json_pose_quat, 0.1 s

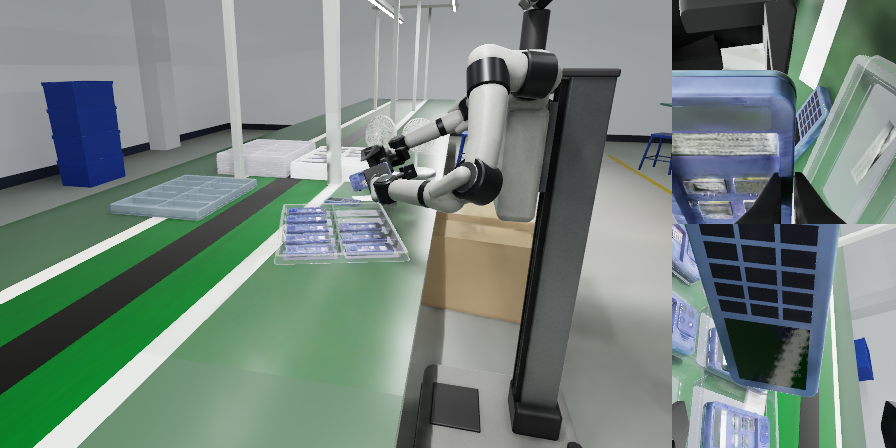R 416 -171 157, 26 94 -21, 41 9 91, 78. L 374 -100 137, 25 -94 -24, -39 13 -91, 5. Camera 130 1278 477, 25 -91 -32, -96 -26 0
{"right": {"position": [0.416, -0.171, 0.157], "rotation": [0.032, -0.248, -0.738, -0.627], "gripper": 0.078}, "left": {"position": [0.374, -0.100, 0.137], "rotation": [0.029, 0.239, -0.752, 0.614], "gripper": 0.005}}

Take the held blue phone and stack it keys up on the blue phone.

{"right": {"position": [0.414, -0.155, 0.158], "rotation": [0.045, -0.255, -0.710, -0.655], "gripper": 0.079}, "left": {"position": [0.375, -0.109, 0.149], "rotation": [0.050, 0.243, -0.714, 0.655], "gripper": 0.000}}
